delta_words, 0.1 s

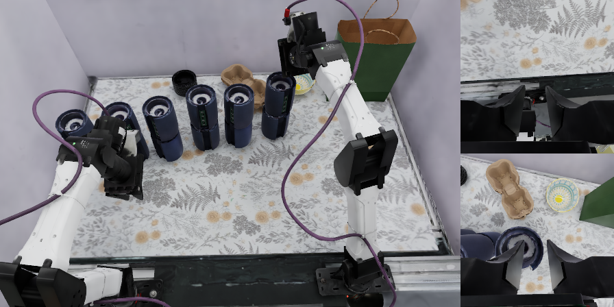R 157 693 733, -14 65 75, 98 -3 22, 35. L -265 765 371, 8 96 27, 100 -9 0, 34. Camera 952, -2 84 54, 100 3 0

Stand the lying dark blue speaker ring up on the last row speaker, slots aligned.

R right 4 down 27 near 13 tipnear 6 tipright 2 close 1 L right 0 open 1
